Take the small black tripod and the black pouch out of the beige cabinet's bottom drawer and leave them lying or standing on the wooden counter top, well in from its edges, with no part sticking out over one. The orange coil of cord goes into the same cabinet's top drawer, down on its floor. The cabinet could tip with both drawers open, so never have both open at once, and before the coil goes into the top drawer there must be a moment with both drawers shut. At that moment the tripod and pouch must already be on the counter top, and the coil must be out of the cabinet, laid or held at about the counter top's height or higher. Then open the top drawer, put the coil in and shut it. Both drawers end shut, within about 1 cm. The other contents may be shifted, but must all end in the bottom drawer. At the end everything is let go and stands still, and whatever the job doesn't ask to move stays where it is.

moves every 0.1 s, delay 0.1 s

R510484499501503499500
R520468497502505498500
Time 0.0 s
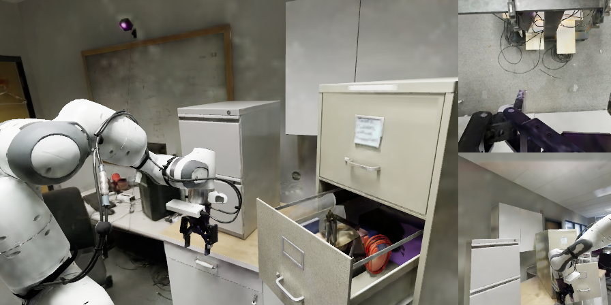C516 R462639435487596477419503558088e406526360

R531450495504508497500
R537437491504511496500
R541431488504511496500
R541431487504512495500
R543434487503511495500
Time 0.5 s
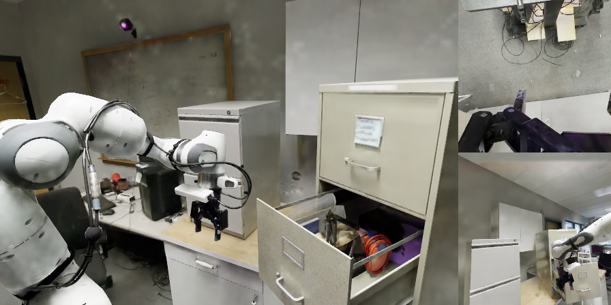C516 R477618434490598486427502568088e405526357

R545437487502511495500
R548440486502512496500
R551443486502512496500
R555447486501512496500
R558451487501512496500
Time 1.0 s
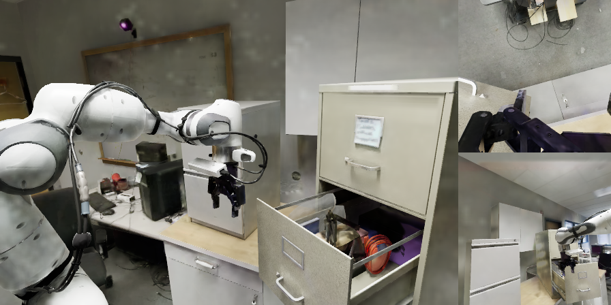C516 R492599429494600493436501577088e406526356

R556460489500510497500
R553468491499509498500
R550474493499508499500
R550479494499507499500
R549483495500506499500
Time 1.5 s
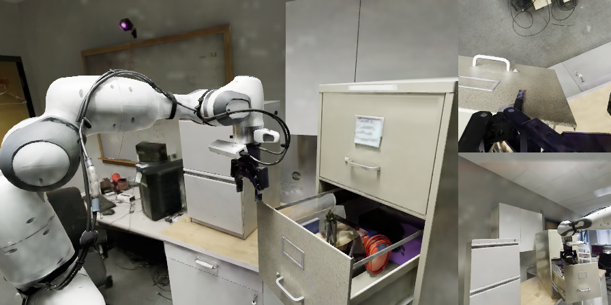C516 R511586426498600497445502584088e413527361

R545486496501505500500
R536489497501504501500
R529491499501503502500
R524492500501502502500
R521493501501502502500
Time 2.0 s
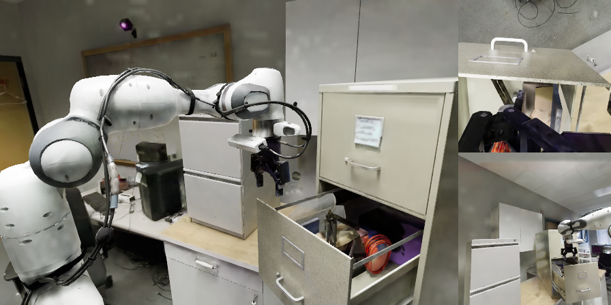C516 R525583424501600497452503587088e421528367

R518494501
R515495501502501502500
R513496501
R511496500
R510496500502500502500
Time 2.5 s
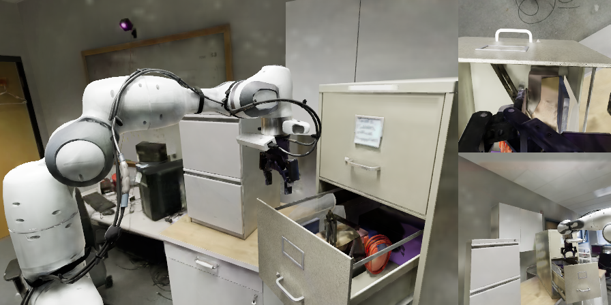C516 R530582424501600498454502589088e424529369

R510496500
R507496500
R505497500
R502497501
R501498501
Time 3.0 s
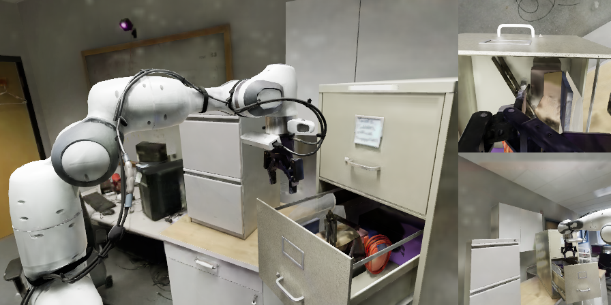C516 R532582424502600499454502589088e426530370

R500498501
hold
hold
hold
hold
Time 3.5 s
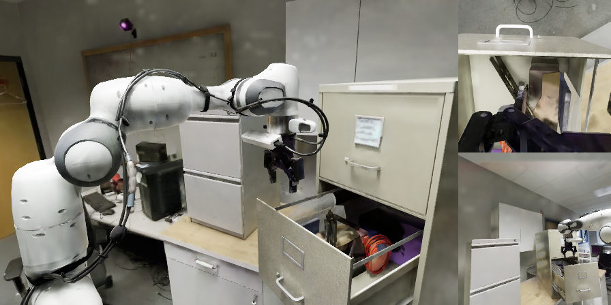C516 R532581424500600500453500588088e427530371

hold
hold
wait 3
R501514496
R503529493
R503533492
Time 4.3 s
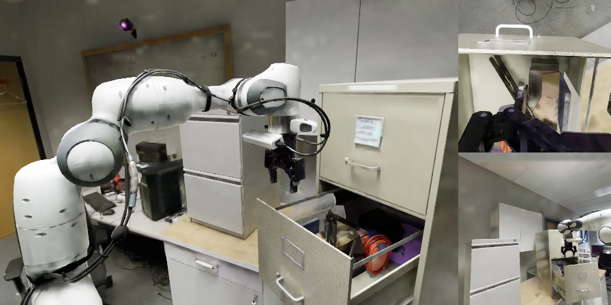C516 R533583423499600499453500588088e427530371

R505542491
R505547490
R504542491
R496534489
R488524488
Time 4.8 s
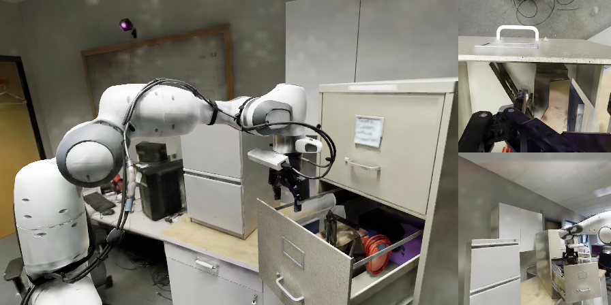C516 R535598420497600499454500589088e427530370

R482514488
R477507487501500497500
R473502486501500496500
R471500484501500496500
R464501480500500496500
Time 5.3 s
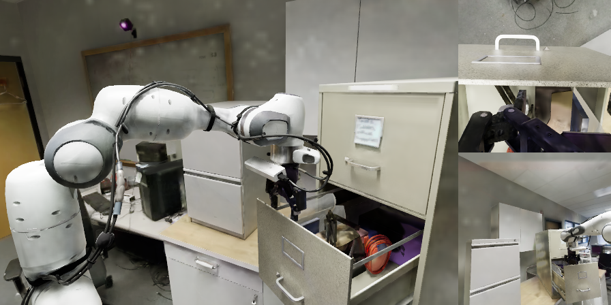C516 R530600417497600501454498589088e423529367

R457502477499500496500
R444503470
R434504465497500500500
R433504464496500501500
R436504466496500501500
